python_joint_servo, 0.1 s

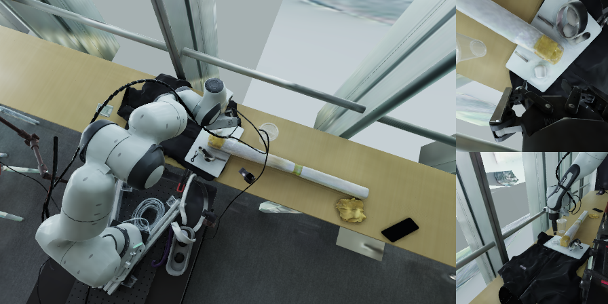R joints -13 47 -1 -97 1 145 -45, 649 -155 134, -1 0 -100, -51 86 1, 88. Camera 229 -366 1270, 25 9 -96, 36 -93 0
arm.servo_j([-0.224, 0.822, -0.012, -1.687, 0.013, 2.525, -0.781])
arm.gripper.move(0.088)

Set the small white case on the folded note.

arm.servo_j([-0.228, 0.826, -0.009, -1.686, 0.011, 2.530, -0.791])
arm.gripper.move(0.086)
